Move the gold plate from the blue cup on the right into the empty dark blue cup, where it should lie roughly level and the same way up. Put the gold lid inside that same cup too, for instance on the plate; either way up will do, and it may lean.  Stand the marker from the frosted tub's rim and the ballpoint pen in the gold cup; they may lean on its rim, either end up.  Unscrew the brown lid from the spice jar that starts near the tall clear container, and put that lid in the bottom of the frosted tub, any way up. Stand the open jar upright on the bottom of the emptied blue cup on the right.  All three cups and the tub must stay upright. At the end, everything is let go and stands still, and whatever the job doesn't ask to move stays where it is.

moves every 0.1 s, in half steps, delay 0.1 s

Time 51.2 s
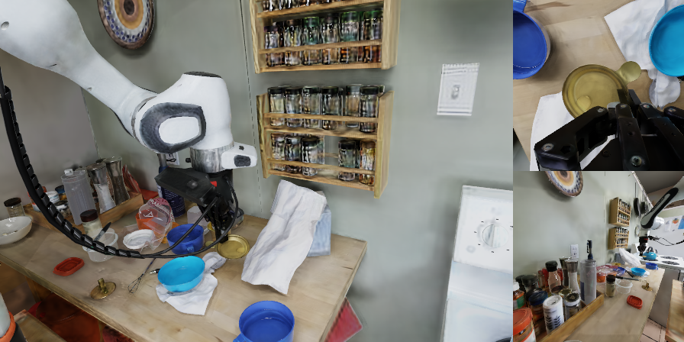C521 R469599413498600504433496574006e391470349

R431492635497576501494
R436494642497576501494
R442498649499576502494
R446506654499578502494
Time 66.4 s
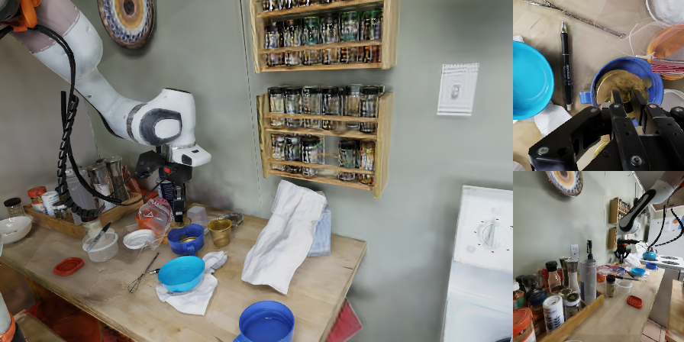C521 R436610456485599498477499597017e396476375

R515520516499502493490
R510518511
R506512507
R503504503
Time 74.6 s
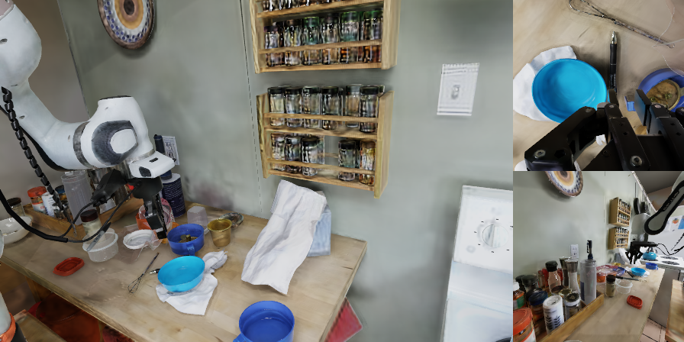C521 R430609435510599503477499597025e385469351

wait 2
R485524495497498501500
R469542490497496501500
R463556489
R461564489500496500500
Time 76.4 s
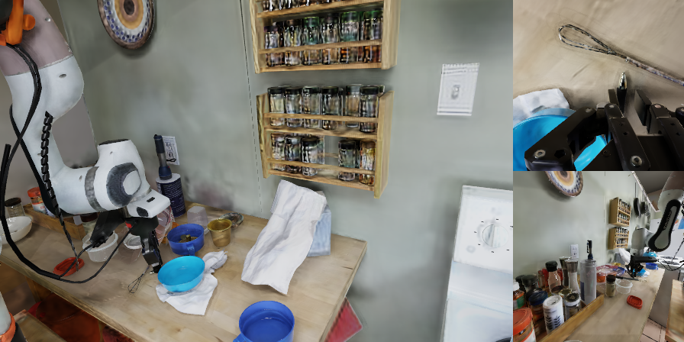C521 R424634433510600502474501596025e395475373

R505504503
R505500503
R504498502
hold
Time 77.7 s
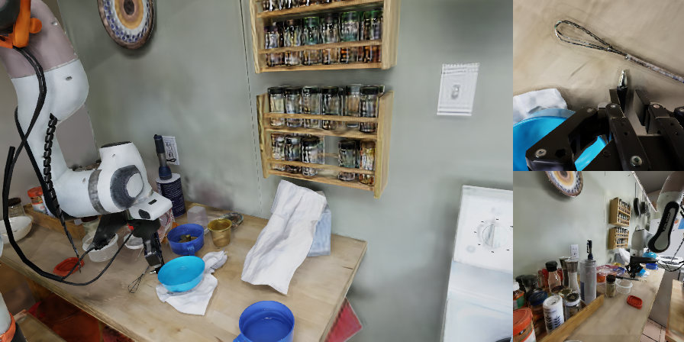C521 R424634433510599502474500597013e396475374

R499500497500500500487
R499500497500500500491
R499500497500500500491
R499472497500500500491
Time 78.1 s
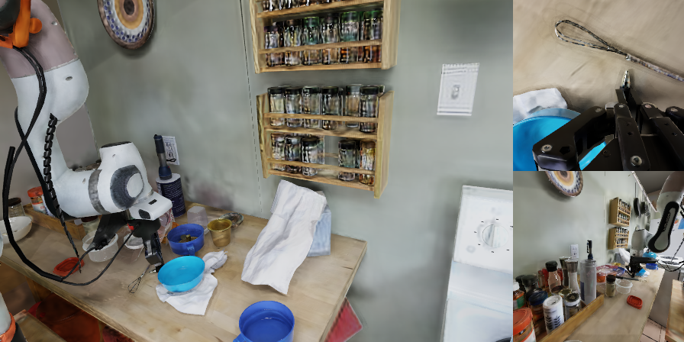C521 R425634433510599502474500597009e395475373

R499446497
R503400499
R503360497
R519346502501512512491
R532348506503528521491
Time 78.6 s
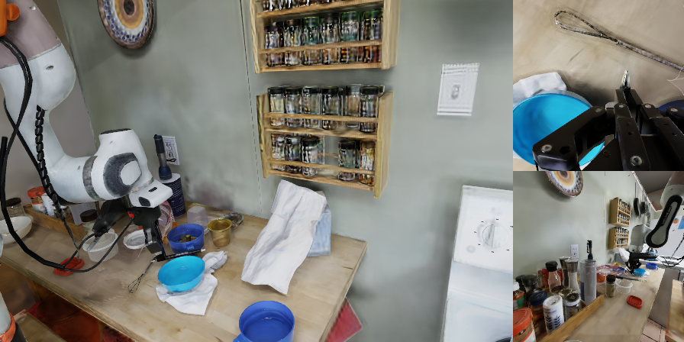C521 R427622435510599503478499597009e391472364

R551368519507546536491
R567388531510556544491
R578406545511562552491
R583414554512566554491
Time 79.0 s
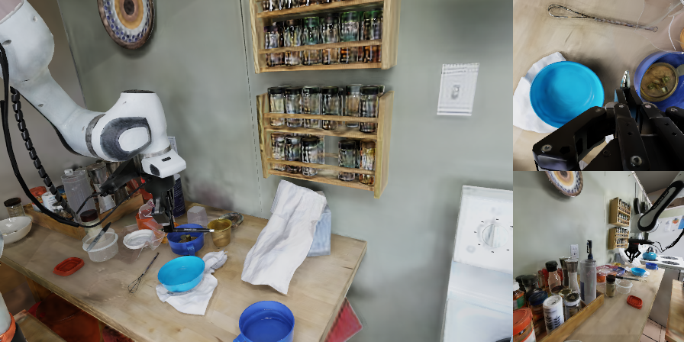C521 R438603438495600508508492599009e388470353

R586420562512566556491
R590424568512566556491
R586430571512564556491
R584432572511562553491
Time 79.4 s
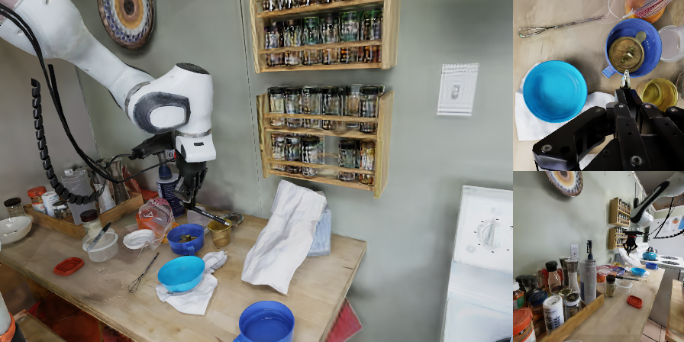C521 R452591444476595521546492589009e393471356

R565444565510550544491
R547454559509540537491
R519468549505522527491
R500478538504510520491
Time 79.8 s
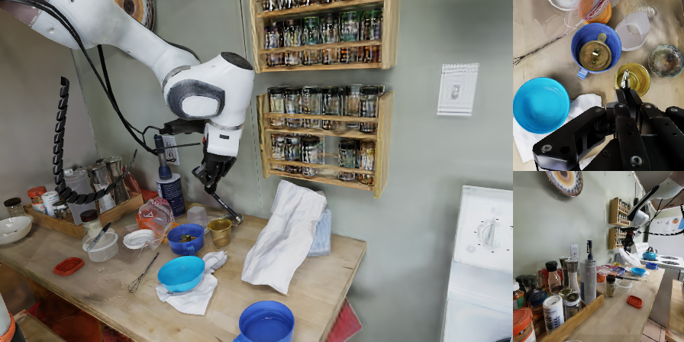C521 R463585449468589531567498574009e398473362

R489482533505502513491
R485484528506500511491
R484482526506500511491
R482482525506500511491
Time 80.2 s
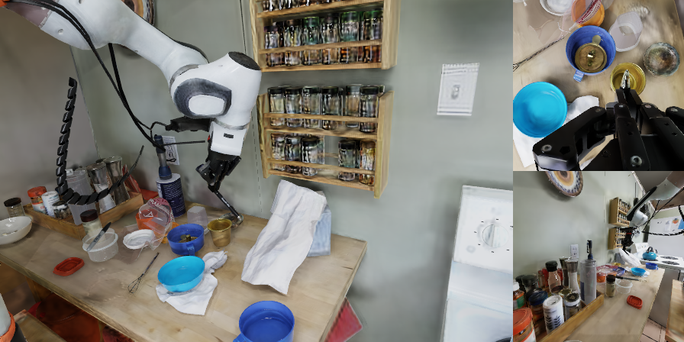C521 R463585450466589532568500573009e400473364

R488484521505498509491
R493492515505498504491
R497498507
hold
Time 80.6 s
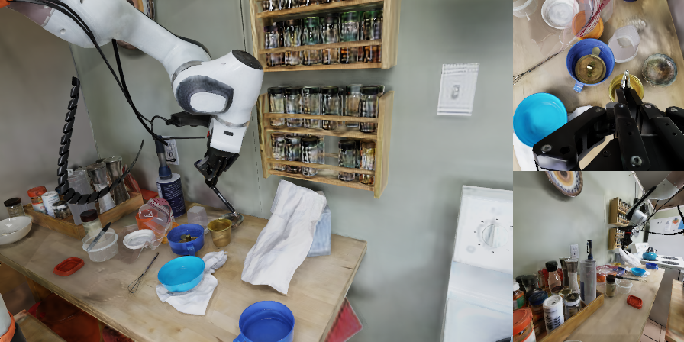C521 R462583453463587534568501573009e400473365

hold
R500500496
hold
hold
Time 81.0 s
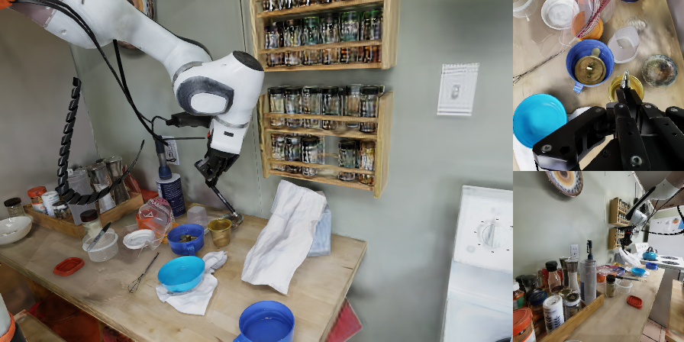C521 R462583453463587534568501573009e400474365

hold
hold
hold
R485504522508500510491
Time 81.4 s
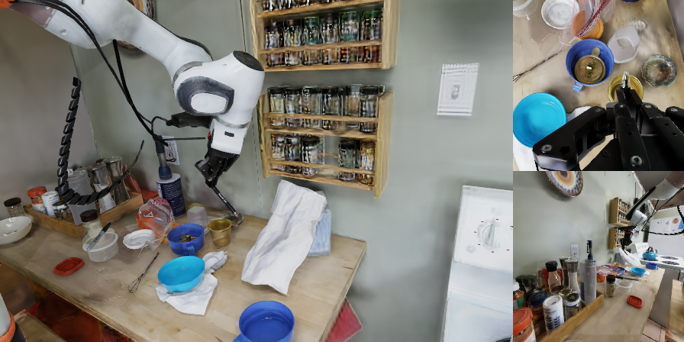C521 R462583453463587534567500574009e401474365

R472510546519500522491
R464518569528500530491
R464528583532500537491
R467536586533500537491
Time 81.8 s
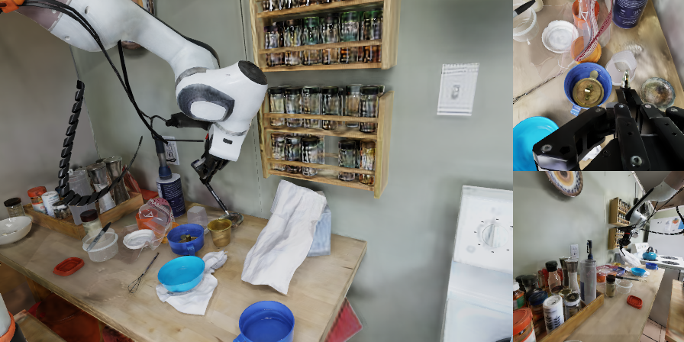C521 R455583461452575545568499573009e403476369

R470540588533498539491
R486550564522498528491
R501556540512498517491
R512560517506500507491
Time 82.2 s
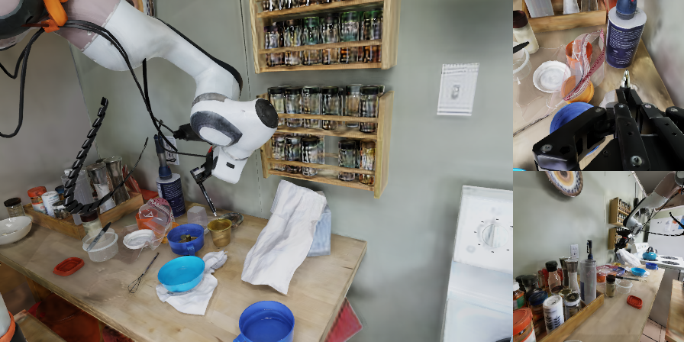C521 R450589471440559555568500574009e409481377

R515556505
R518560495
R519568491
R519568491
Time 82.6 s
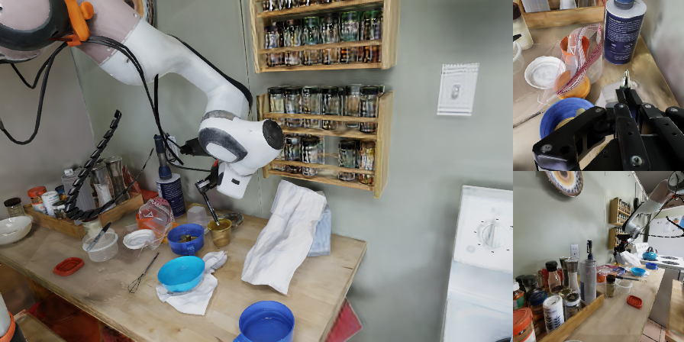C521 R452597471440557556568499573009e414485382

R519566493
R516560494
R515554496
R512538499
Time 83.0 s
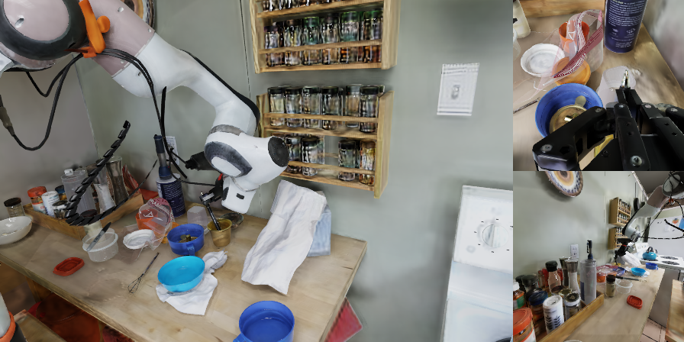C521 R454605469439556556568499574009e417488384

R511524501
R508514502
R505508503
R505508503
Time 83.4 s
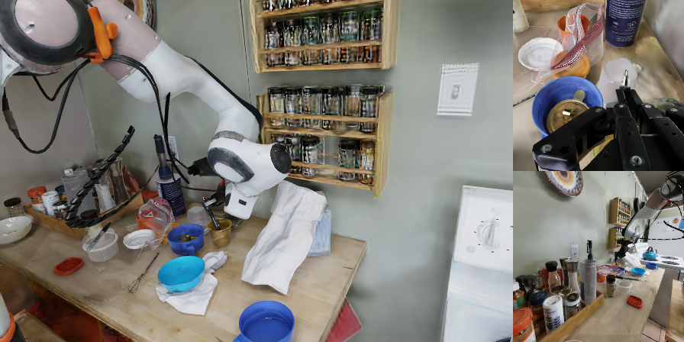C521 R454607469439556556568499574009e418490386

R504508500
R504510500
R504508500
R504508500
R503504499
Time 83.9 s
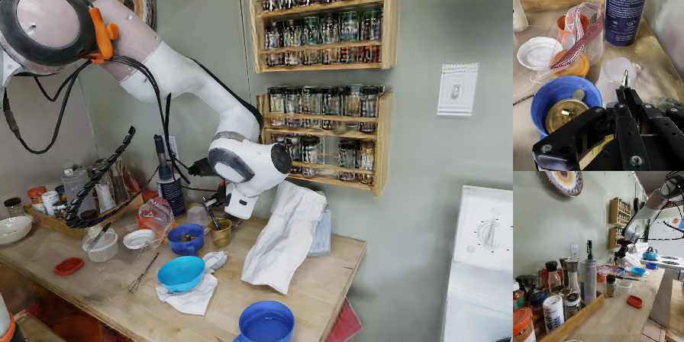C521 R455608470439556556568499574009e419490386

R503502499
hold
R503500499498500499517
R501500498497500501517
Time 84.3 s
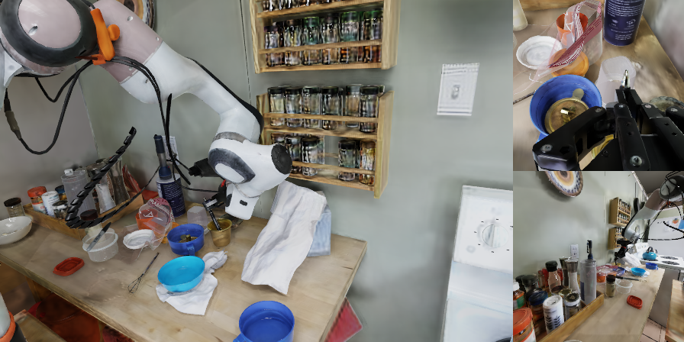C521 R455608470440557556568499574009e419490386

R501500498497500501517
R499502497498500499508
hold
R499502497
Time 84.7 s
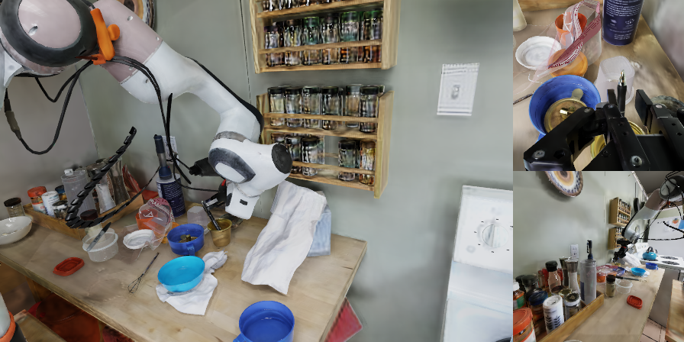C521 R455608470440557556568500573026e419490386

R497502497
R497502497
R497502497
R497502497
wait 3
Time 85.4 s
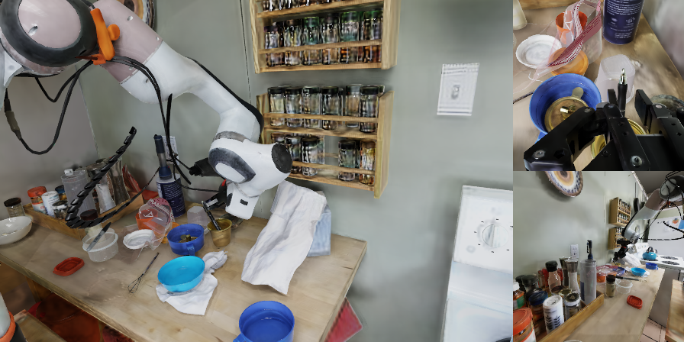C521 R455609470440557556568500574026e419490386

R510478489500500500506
R522458477500500500506
R527414471507474485505
R527372466513448471500
R478376468521422459500
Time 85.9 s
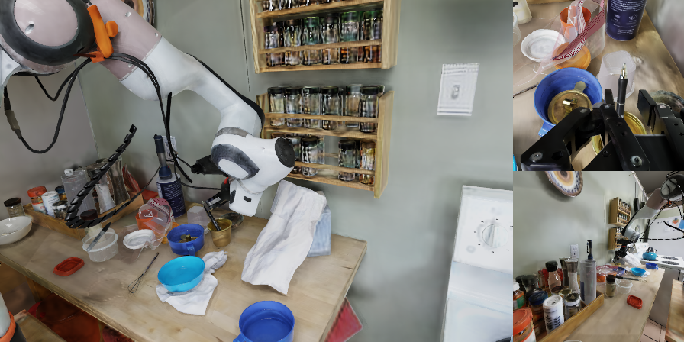C521 R458603466438561549560496580032e417488384

R428400469527408451500
R376446469528402449500
R339480467528398449500
R326502461527398446500
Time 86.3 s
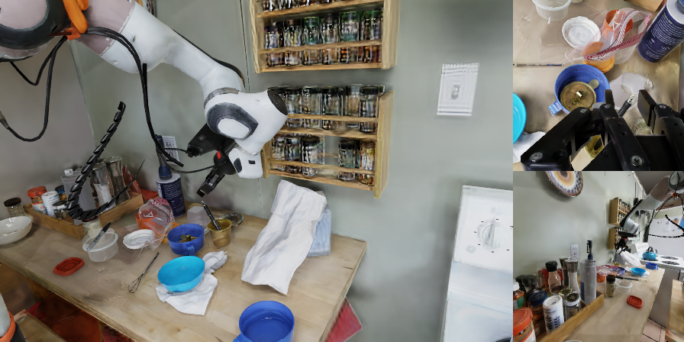C521 R447592463438574527513476596032e409481379

R324510456530400445500
R329506450530400445500
R334502445531402446500
R337500442531402446500
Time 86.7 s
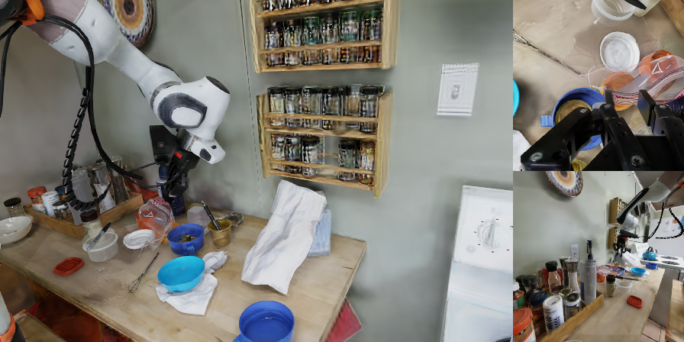C521 R422595461453588507456470585032e396475371

R338502440530400445500
R341504440530400445500
R344506441529400447500
R361506442527408451500
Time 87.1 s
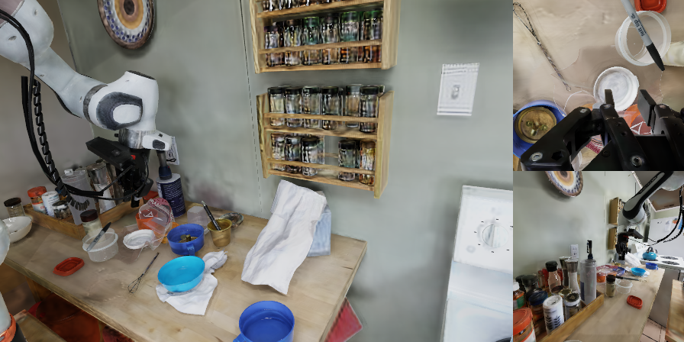C521 R397596457478597501414480547032e384470358

R379506446523416455500
R414504453519434465500
R441502462514448474500
R476500471509470485500
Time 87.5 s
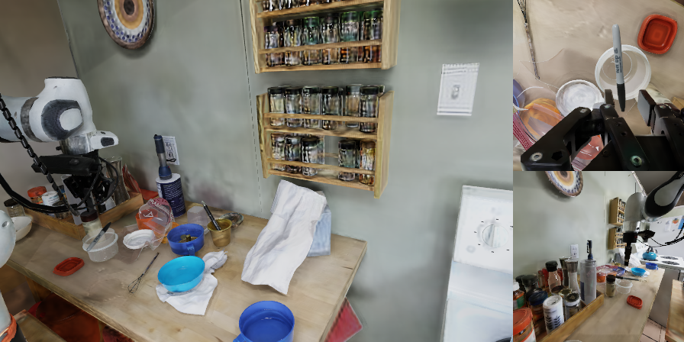C521 R378597452497600507401496510032e378469348

R497500479504484491500
R509500485502492496500
R510500487
R510500489
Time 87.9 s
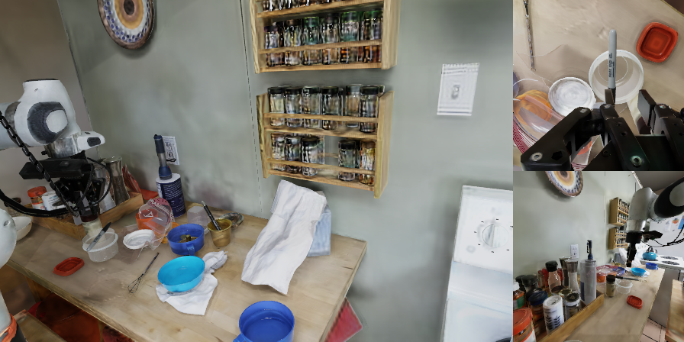C521 R377597451500600509400500505032e376469345

R510500489
R509500491
R508500493
R507498494
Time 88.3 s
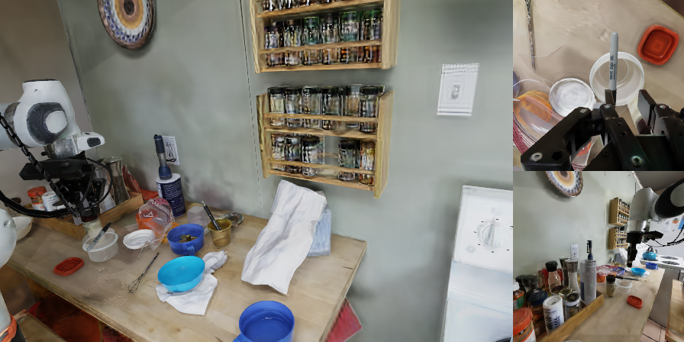C521 R377597450500600509400500503032e376469344

R505500498
R502500501
hold
hold
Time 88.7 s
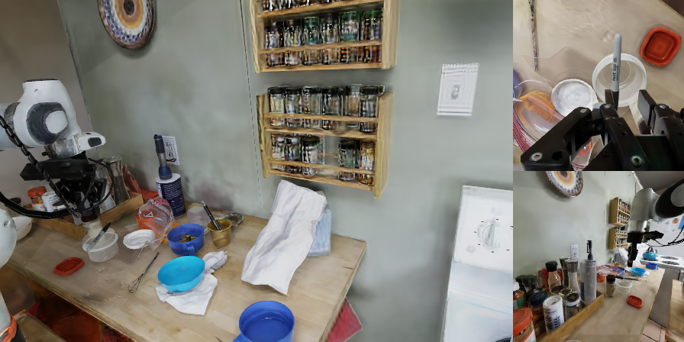C521 R378597449500600509400500503032e376469343

hold
R499522493
R499544484500496500500
R498568479
R497584479
R494584489
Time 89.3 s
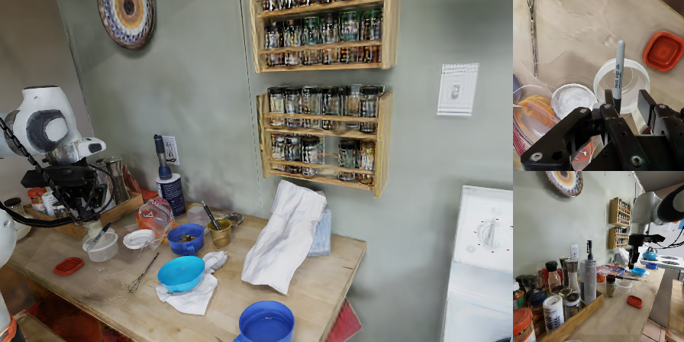C521 R379603447501599510400500502032e377469346

R493580497
R492564503
R492552507
R494542508
